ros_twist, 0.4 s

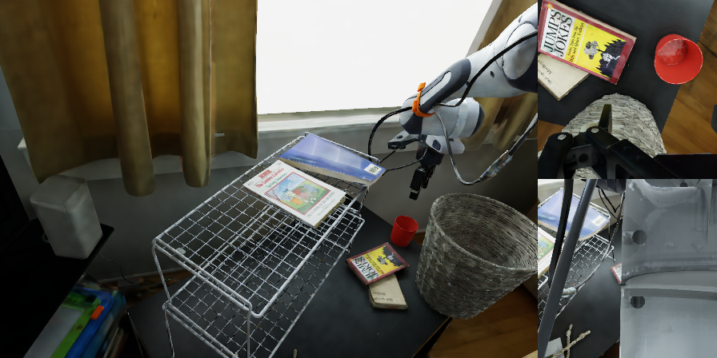R 597 -299 239, -13 3 -99, 51 -86 -10, 88. Camera 11 445 870, 74 -31 -60, -34 -94 7

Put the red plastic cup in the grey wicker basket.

twist: {linear: {x: 0.023, y: -0.039, z: -0.109}, angular: {x: -0.12, y: 0.01, z: 0.28}}
gripper: {position: 0.088}
